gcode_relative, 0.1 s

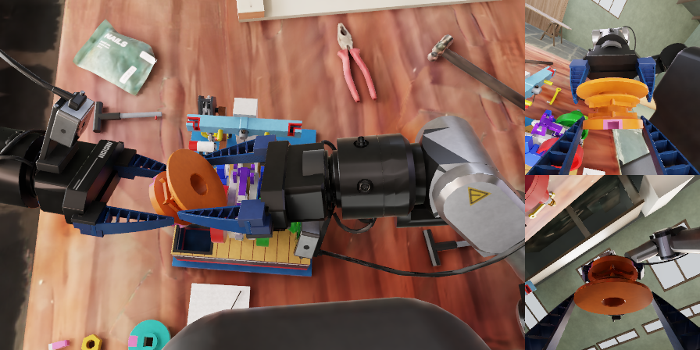R 306 52 321, 8 98 -20, -85 17 51, 92. L 301 89 298, -22 -97 -6, -86 16 49, 70. Camera 134 -7 775, 37 -3 -93, -7 -100 0

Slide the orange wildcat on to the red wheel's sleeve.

T1 G91 G1 X0.0 Y0.0 Z0.0 A0.0 B0.0 C0.0 S77.8
T2 G91 G1 X0.0 Y0.0 Z0.0 A0.0 B0.0 C0.0 S55.0
